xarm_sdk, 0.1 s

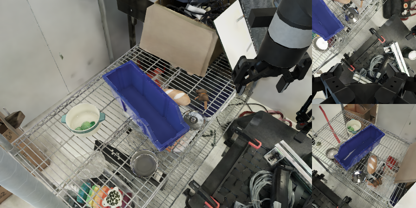R 335 -11 395, 1 -2 -100, -67 -74 1, 85. Camera 262 404 825, 40 -42 -81, -72 -69 0
arm.set_servo_cartesian([335.4, -11.0, 395.4, 179.5, -0.9, -41.9])
arm.set_gripper_position(850)

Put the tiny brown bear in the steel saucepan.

arm.set_servo_cartesian([350.0, -19.7, 387.6, 179.5, -0.9, -41.9])
